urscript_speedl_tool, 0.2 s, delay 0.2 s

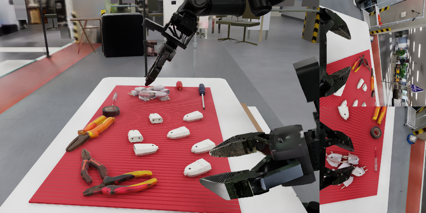R -48 318 1080, -53 85 1, 1 -1 100, 49. L 66 269 414, -88 37 30, 32 0 95, 86. Camera 395, 0 36 93, 100 0 0

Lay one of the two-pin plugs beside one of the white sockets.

speedl(in_tool([-0.027, 0.006, 0.053, 0.00, 0.00, 0.00]), a=5) # right
rq_move(119) # right
speedl(in_tool([0.000, 0.000, 0.000, 0.00, 0.00, 0.00]), a=5) # left
rq_move(23) # left
